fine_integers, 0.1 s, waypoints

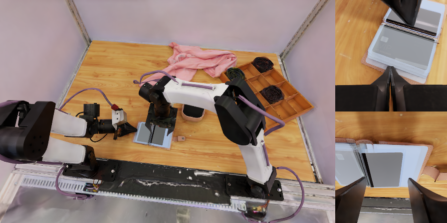R 180 62 37, 0 6 -100, -6 -100 -6, 63. L 182 173 21, 28 -90 -33, -96 -29 -2, 0. Camera -116 -3 714, 50 5 -86, 11 -99 0
18029,6217,3713,-30834,961,-10,6307,18154,17261,2115,16964,-12813,12223,0

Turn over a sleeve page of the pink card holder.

18031,6245,3256,-30788,1004,145,6239,17780,17630,1270,17448,-12685,11839,0
